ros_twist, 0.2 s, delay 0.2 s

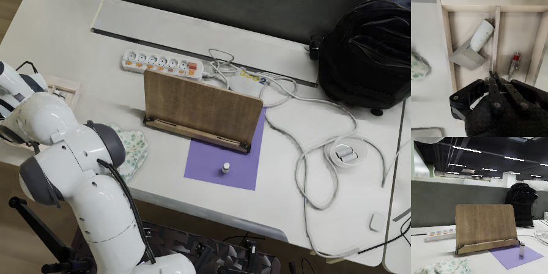R 418 568 76, -1 2 -100, 0 100 2, 5. Camera 119 -118 1322, 29 8 -96, 26 -97 0

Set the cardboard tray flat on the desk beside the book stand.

twist: {linear: {x: 0.002, y: 0.000, z: -0.002}, angular: {x: 0.00, y: 0.00, z: 0.00}}
gripper: {position: 0.000}
